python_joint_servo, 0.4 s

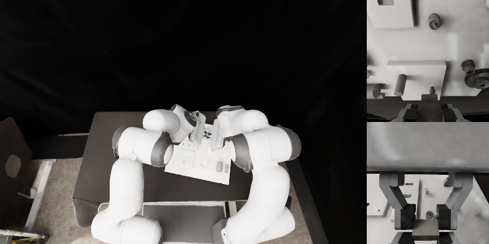R joints 11 23 -7 -131 83 135 -98, 515 -135 98, 17 68 -71, 97 -24 1, 20. L joints -12 36 -16 -110 -59 137 -8, 520 -114 109, -18 -69 -70, 97 -25 0, 20. Camera -81 49 1200, 54 -2 -84, -3 -100 1
right.servo_j([0.188, 0.399, -0.118, -2.294, 1.442, 2.354, -1.714])
right.gripper.move(0.020)
left.servo_j([-0.216, 0.621, -0.277, -1.926, -1.024, 2.398, -0.140])
left.gripper.move(0.020)

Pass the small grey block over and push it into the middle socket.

right.servo_j([0.189, 0.402, -0.123, -2.290, 1.433, 2.344, -1.710])
right.gripper.move(0.046)
left.servo_j([-0.216, 0.621, -0.277, -1.928, -1.024, 2.403, -0.138])
left.gripper.move(0.000)
